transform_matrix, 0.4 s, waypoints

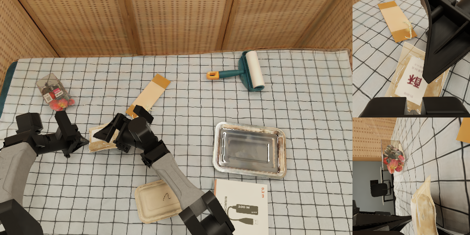R 480 248 51, 38 85 -36, -8 -35 -93, 74. L 475 316 29, 39 -66 -65, -85 -53 3, 0. Camera 244 -14 871, 37 1 -93, 2 -100 -1
right matrix: 0.922 -0.082 0.379 0.480 -0.383 -0.351 0.854 0.248 0.063 -0.933 -0.355 0.051; gripper: 0.074
left matrix: 0.367 -0.845 0.388 0.475 -0.535 -0.533 -0.656 0.316 0.761 0.033 -0.648 0.029; gripper: 0.000

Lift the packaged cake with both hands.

right matrix: 0.921 -0.072 0.382 0.482 -0.384 -0.326 0.864 0.247 0.063 -0.943 -0.328 0.063
left matrix: 0.373 -0.843 0.388 0.475 -0.537 -0.537 -0.651 0.316 0.757 0.034 -0.652 0.030
